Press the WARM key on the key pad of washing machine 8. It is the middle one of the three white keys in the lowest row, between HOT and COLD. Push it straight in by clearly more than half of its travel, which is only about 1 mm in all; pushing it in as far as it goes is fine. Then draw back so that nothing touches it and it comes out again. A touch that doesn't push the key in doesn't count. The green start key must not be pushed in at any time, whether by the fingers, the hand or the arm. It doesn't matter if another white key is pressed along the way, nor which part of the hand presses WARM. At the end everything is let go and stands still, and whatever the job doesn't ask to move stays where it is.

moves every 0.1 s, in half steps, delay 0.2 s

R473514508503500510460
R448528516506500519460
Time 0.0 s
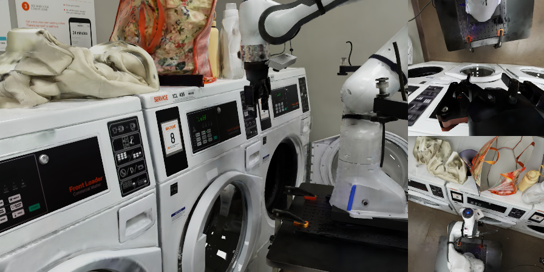C514 R546562545511599509449513415087e645464492

R431540519508500525460
R423550522507502529460
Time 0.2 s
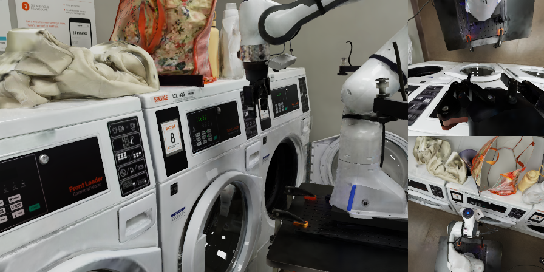C514 R545562545511599509449513415084e645464492

R419554521508502531460
R420552520508504531460
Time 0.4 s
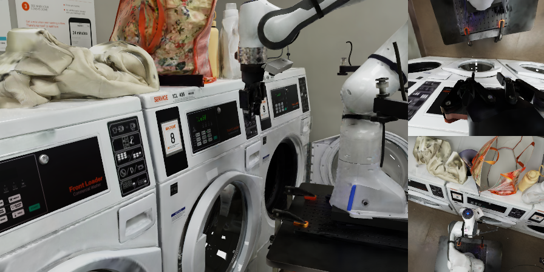C514 R539564547503599512449511415061e643463493

R420552520508504531460
R421550522508504531461
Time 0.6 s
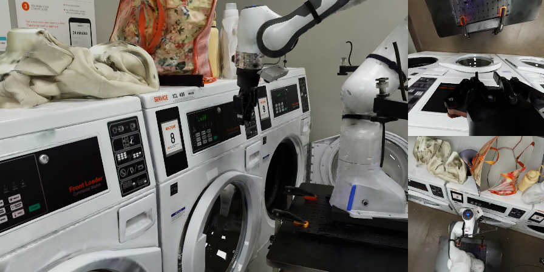C514 R533568549495599514449509415043e639461494

R425548521507504529470
R445536517505504522479
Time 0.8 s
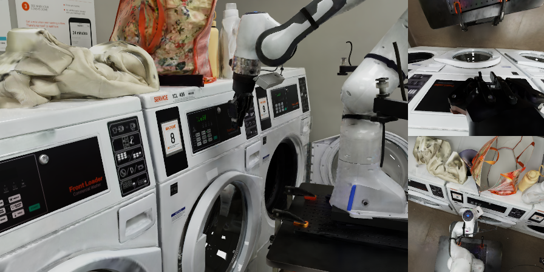C514 R527571550487598516448507415025e635460496

R453532517505504517488
R457526517505504515500
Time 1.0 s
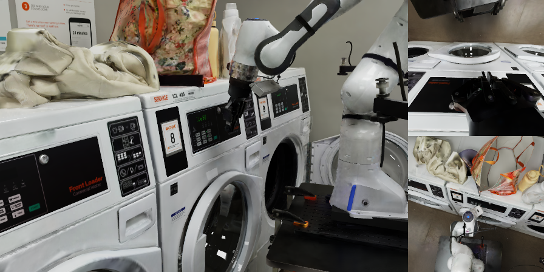C514 R522574551481597517447505415012e632458498

R462522518505504515500
R467520516506502513500
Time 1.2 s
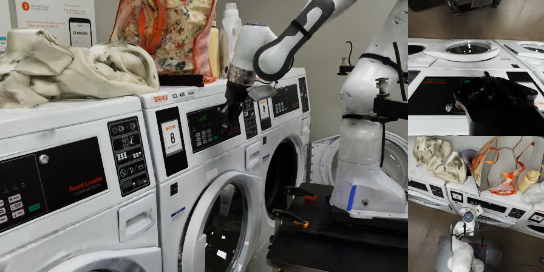C514 R518577552476595518447503415000e626457501

R473518515505502511500
R477514513505502511500
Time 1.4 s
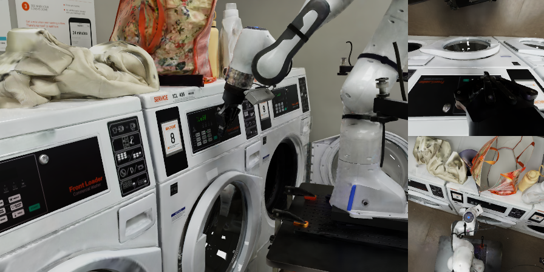C514 R515578553473594519447501415000e623456502

R478512511505502509500
R480510510505502509500
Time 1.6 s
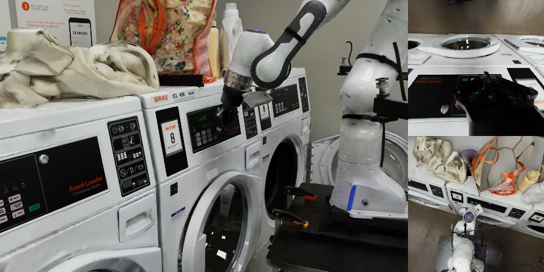C514 R513579554471594519447501415000e620456503

R482510510505502509500
R484508509505502509500
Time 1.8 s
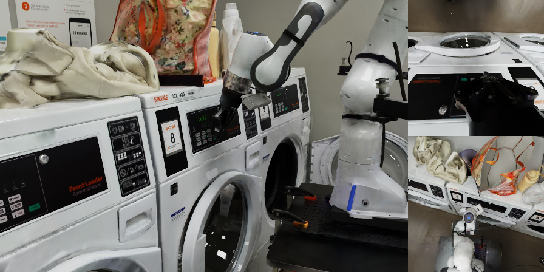C514 R512580554469593520447500415000e618456504

R488506508504502507500
R494504506
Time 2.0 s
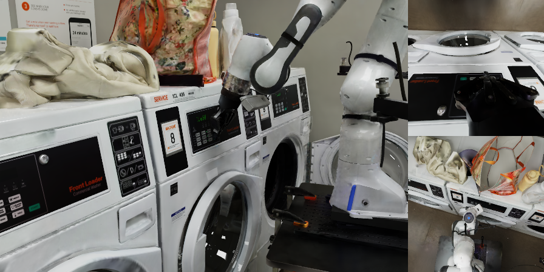C514 R510581554467592521447500415000e616455505

R497500505
R497498505
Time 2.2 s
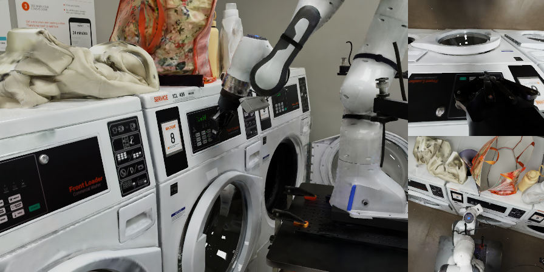C514 R510582555466592521447500415000e615455505

R497498505
R499498504
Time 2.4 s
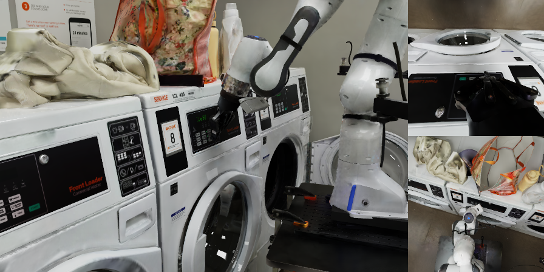C514 R509582555466592521447500415000e614455505

R501498504
hold
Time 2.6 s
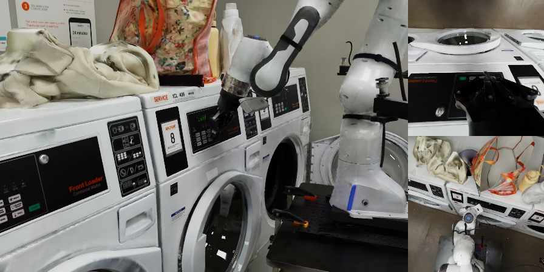C514 R509582555466591522446500416000e614455505

hold
hold
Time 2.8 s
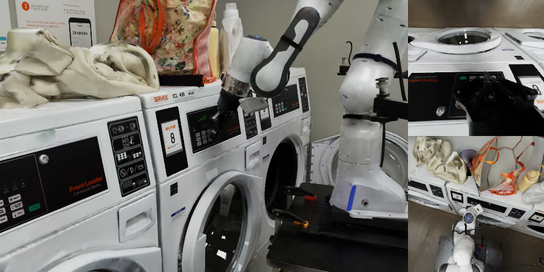C514 R509582555465591522446500416000e614455505

hold
hold
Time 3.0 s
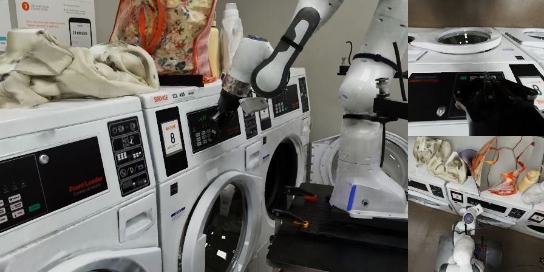C514 R509582555465591522446500416000e614455505

hold
R497504503
R495508506
R494510506
R490514507
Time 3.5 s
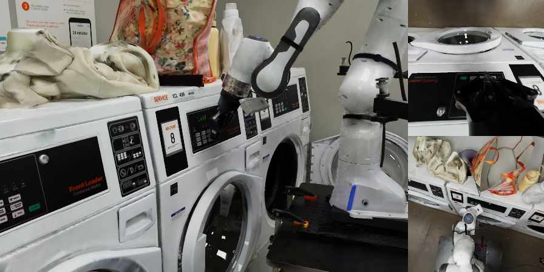C514 R509582555465591522446500416000e614455505

R486516509
R484514509
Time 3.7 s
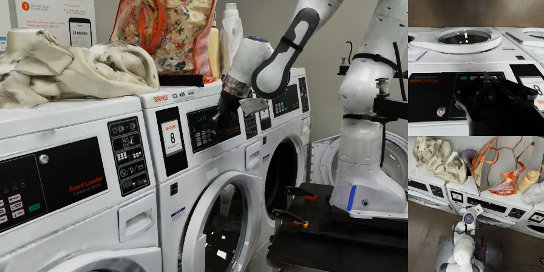C514 R509582556465591523446500416000e613455505

R481512512
R477510513
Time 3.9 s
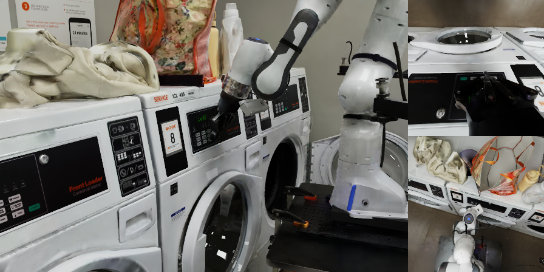C514 R509583556465591523446500416000e612455506

R475508514
R475508514
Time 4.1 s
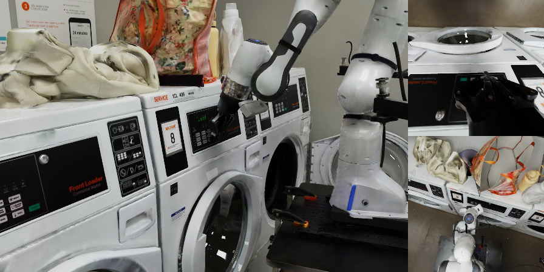C514 R509584557465591523446500416000e610455506

R473508515
R475506514
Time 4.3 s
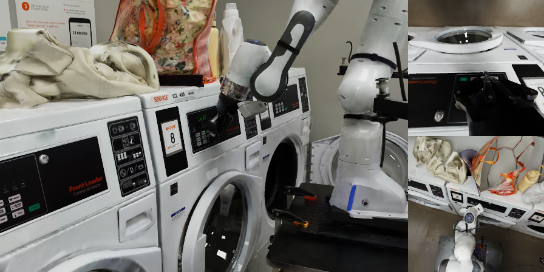C514 R508584557465591523446500416000e609455507

R473506515
R473506515
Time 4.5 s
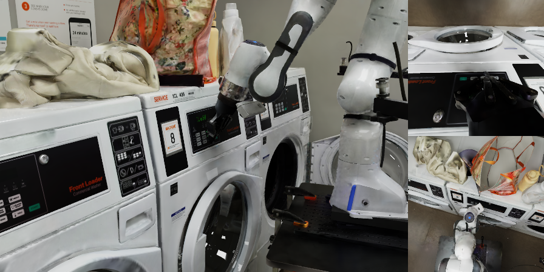C514 R507585558465591523446500416000e608455508

R473506515
R478506511
